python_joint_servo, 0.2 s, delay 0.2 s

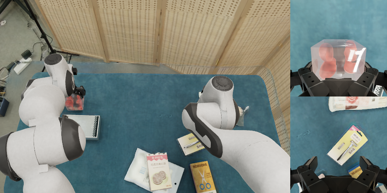R joints 5 -9 -1 -144 0 134 -17, 447 -216 206, 0 0 -100, -41 -91 0, 85. L joints 12 27 3 -111 0 137 -34, 596 413 99, -3 2 -100, 7 -100 -3, 82. Camera 67 34 1179, 45 0 -89, 2 -100 1
right.servo_j([0.087, -0.165, -0.010, -2.508, 0.001, 2.341, -0.289])
right.gripper.move(0.085)
left.servo_j([0.212, 0.477, 0.053, -1.941, 0.005, 2.398, -0.599])
left.gripper.move(0.082)

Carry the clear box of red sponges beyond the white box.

left.servo_j([0.241, 0.530, 0.034, -1.920, -0.033, 2.448, -0.542])
left.gripper.move(0.042)
